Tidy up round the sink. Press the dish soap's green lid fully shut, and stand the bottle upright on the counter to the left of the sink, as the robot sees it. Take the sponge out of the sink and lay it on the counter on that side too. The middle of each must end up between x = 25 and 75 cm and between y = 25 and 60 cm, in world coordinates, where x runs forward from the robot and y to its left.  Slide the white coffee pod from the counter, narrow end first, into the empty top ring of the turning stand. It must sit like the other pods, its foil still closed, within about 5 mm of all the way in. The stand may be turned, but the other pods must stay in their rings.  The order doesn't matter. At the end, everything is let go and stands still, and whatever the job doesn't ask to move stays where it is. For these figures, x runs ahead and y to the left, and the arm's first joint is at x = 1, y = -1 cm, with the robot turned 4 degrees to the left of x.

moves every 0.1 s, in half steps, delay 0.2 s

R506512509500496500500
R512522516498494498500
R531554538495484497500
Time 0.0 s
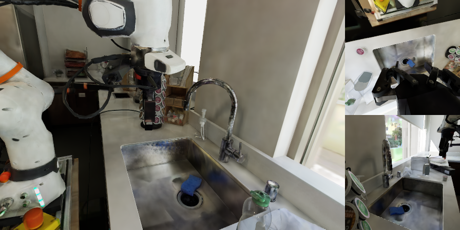C517 R485545372497597523481476595088e370457351

R550580559494474493500
R565608578492466494500
R573626588490460494500
R578634593490458494500
R583636594490458492500
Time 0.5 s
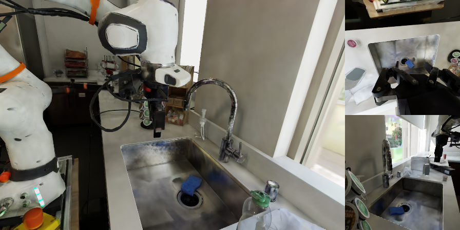C517 R490556380497598520469480593088e379454353

R586634593490458492500
R588632593490458492500
R592630592490458492500
R597632593490458490500
R597634593490458490500
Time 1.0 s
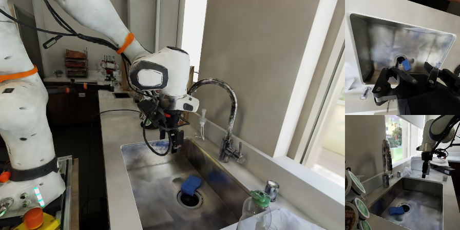C517 R502580397498599513446488583088e405452365

R597636595490458490500
R597636595489460488500
R598636597491460488500
R589630587493464487500
R583624578493468489500
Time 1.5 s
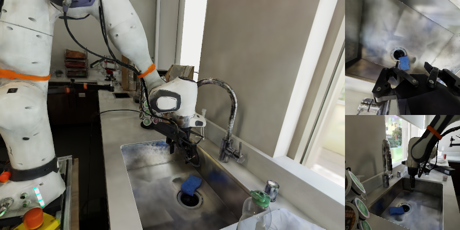C517 R516603414501600505426497567088e430461385

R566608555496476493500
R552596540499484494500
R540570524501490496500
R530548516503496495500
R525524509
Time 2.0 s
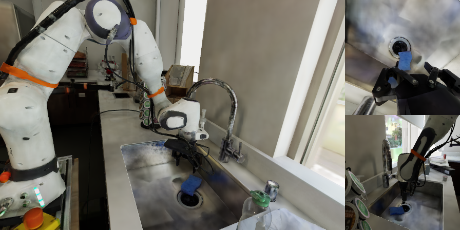C517 R525625424505600501416503554088e446475398

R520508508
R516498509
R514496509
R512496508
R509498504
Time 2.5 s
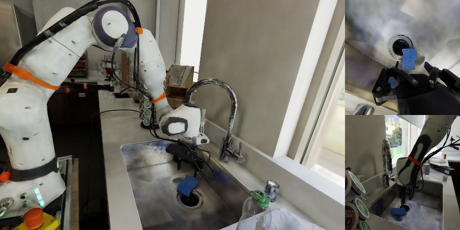C517 R527630425506600501415504553088e449480400

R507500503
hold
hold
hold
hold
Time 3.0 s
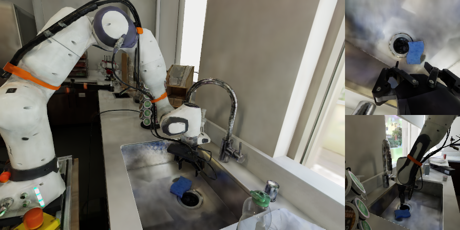C517 R528629426507600503415504553088e450480400

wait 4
R484524502497504505500
R466550504496508509500
R462574504494510512500
R464584506494510512500
R477578507495510507500
R485566507497508505500
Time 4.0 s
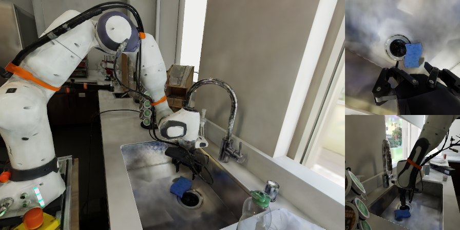C517 R524636426503600502416501554088e452483401

R494546508498508502500
R499536506498506500500
R503528505498506500500
R503524503500506500500
R503522503500506500500
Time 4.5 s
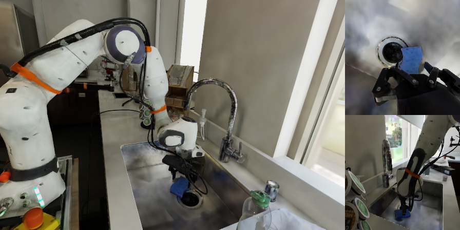C517 R521647427499600500417499555088e456490404

R502522502500506500500
R502522502
R502522502
R501518504
R501512504
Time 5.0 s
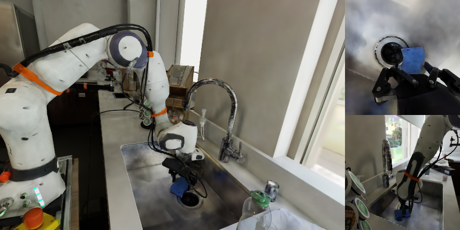C517 R521651427499600500417499555088e457494405

R501506504
R502502502500506498460
R502500502500506498460
R500500500500504500460
R498500500500502500460
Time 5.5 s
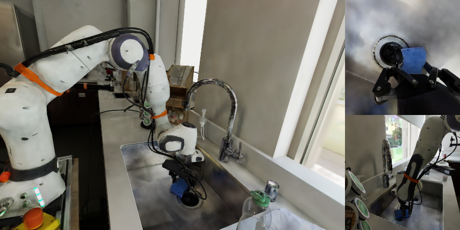C517 R521653427500600500417500556080e458495406

R498500500500502500460
R498502498498500500460
R498502498498500500460
R498502498498498500460
hold
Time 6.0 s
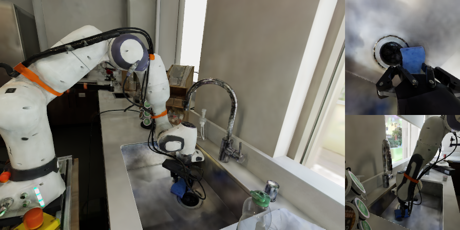C517 R522653427500600500418500558063e458495406

hold
hold
hold
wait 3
R497500497
R497500497
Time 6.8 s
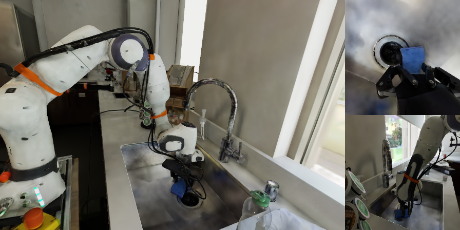C517 R522653427500600500418500557063e458495406

R497500497
R497500497
R497500497
R485492497
R472484496
R439456495
R408430494
R383394498500494500490
R373364502502488498490
R375338511503480497490
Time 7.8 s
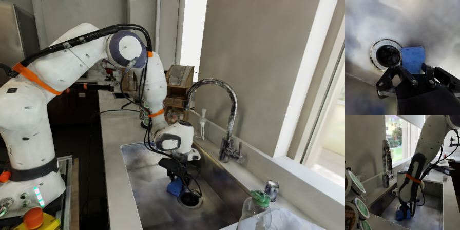C517 R515651427499600499418500557063e454491406

R379324517503476497490
R384320524504470499490
R387320527504466501490
R389324533504462501490
R389328535504460501490
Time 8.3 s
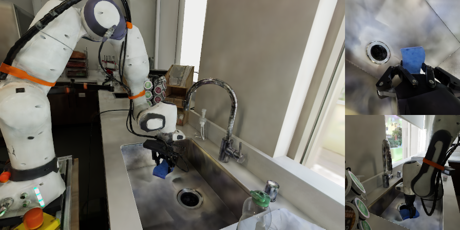C517 R496628433500600498410501543063e437471402

R381342537502456502490
R374352540502454502490
R363376545504452501490
R353396549504450501490
R345426551504448499490
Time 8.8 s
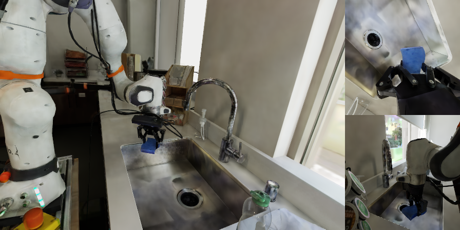C517 R477603443500600498401500517063e417456388

R343450549502446500490
R345476549502446500490
R349492548502446502490
R363500545502448502490
R375502544504452501490
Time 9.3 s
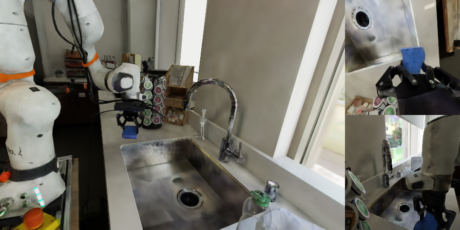C517 R448595456500600498401500486063e404452380

R402512538506462501490
R423526533506470501490
R458540522507480503490
R483550514505488503490
R498550509505492503490
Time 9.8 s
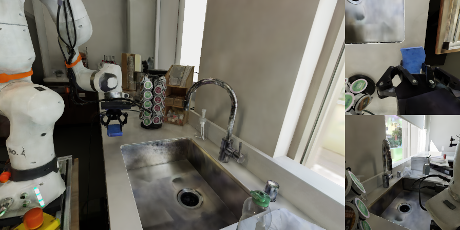C517 R426598462501600498407500463063e401452382

R504546509504494501490
R506536509504494501490
R508528508504496499490
R510514510504496499490
R511502512506496499490
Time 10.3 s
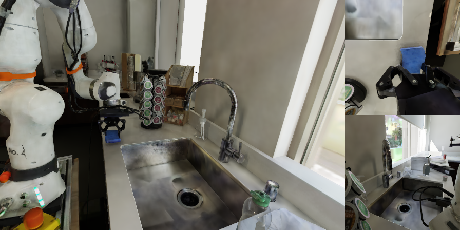C517 R424607463500600498408499460063e404454391

R513494511
R513494511
R513494511
R512494510
R510494508
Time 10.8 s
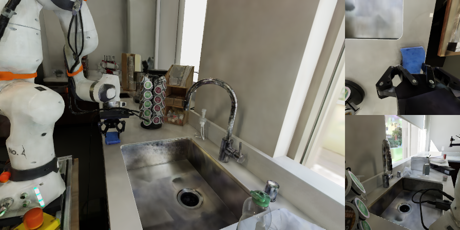C517 R423609463500600498409499459063e405455393

R509496504
R504496501
hold
hold
hold
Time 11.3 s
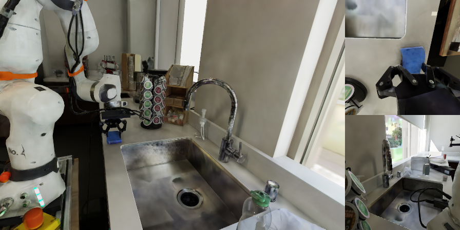C517 R425609464500600500409500459063e405455393

R496498501
hold
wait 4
R500498500500502500525
R500498500500502500525
R500498500500502500525
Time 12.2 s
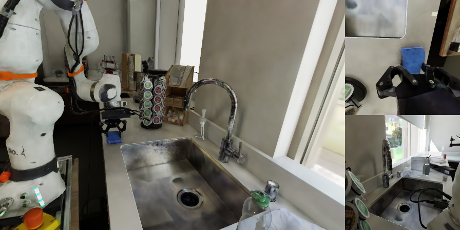C517 R425609464500600500409500458063e405455393

R500498500500502500519
R500498500500502500509
hold
hold
hold
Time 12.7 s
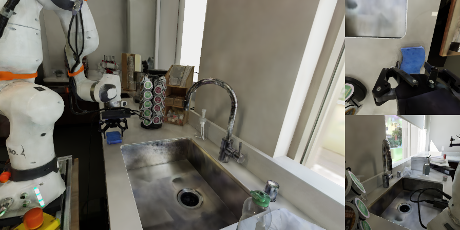C517 R425609464500600500409500458088e405455393

hold
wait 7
R498484498
R498468498
R503424493498506500500
R508386490498514500500
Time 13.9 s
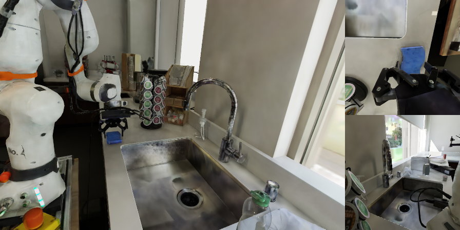C517 R425608464500600501409501459088e404455391

R522360479500538502500
R536350467502558500500
R547368455502576500500
R554390449500586500500
R556416447500592502500
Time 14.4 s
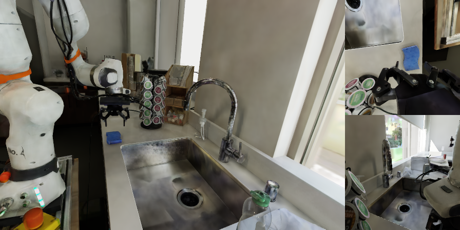C517 R429588462501600500402500478088e398451375

R556434447500596502500
R561444441500596502500
R565448434500596502500
R573450422501592504500
R578450411501590504500
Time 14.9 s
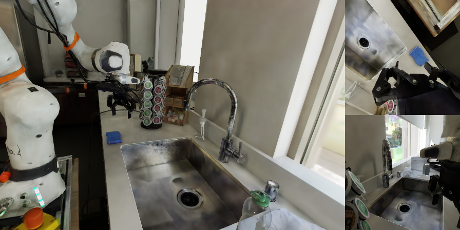C517 R441573452501600500407501537088e389451360

R584450397503584503500
R586452391502580502500
R590456381502576502500
R591460375500572500500
R596462368498568500500
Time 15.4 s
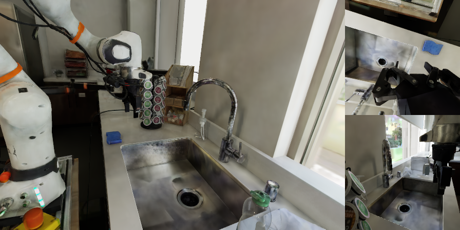C517 R458563435500600500441500581088e381453354

R599464365498564500500
R601464365496560501500
R605464364496556501500
R605466364496554501500
R607470363497552503500
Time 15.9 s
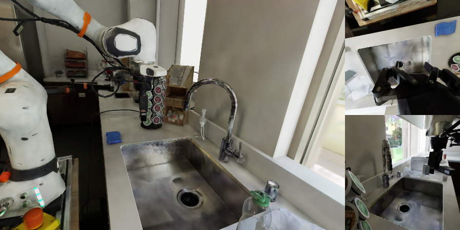C517 R476556410501600502481498598088e375455353

R610474361495550505500
R614478360493548506500
R618482357493546506500
R618484357494546508500
R619486355494546508500
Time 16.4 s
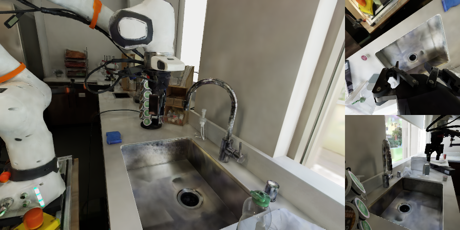C517 R493549385503600503515496599088e378454356

R621486354494546508500
R621486354494546508500
R621486354494544510500
R622488356496546509500
R624488360498546509500
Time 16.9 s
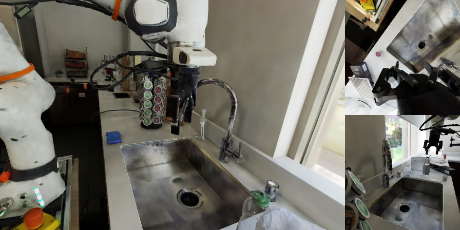C517 R512544358504600502543496590088e392452360

R625490361498546509500
R625490361498544509500
R619494373498540509500
R611496383498536509500
R594508405498530509500
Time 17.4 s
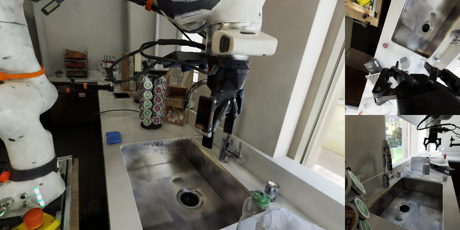C517 R530538332504600501567497574088e412453362

R581516424498524509500
R559528452497516507500
R543536472497508507500
R528532486497504507500
R519524492
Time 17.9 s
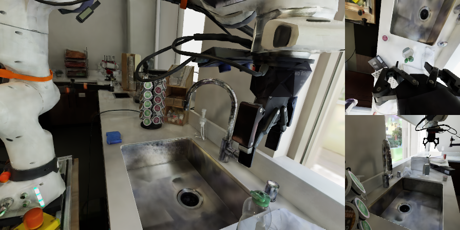C517 R542537317502600501579498562088e429458362

R515516493
R513514493
R513514493
R511514493
R511514493
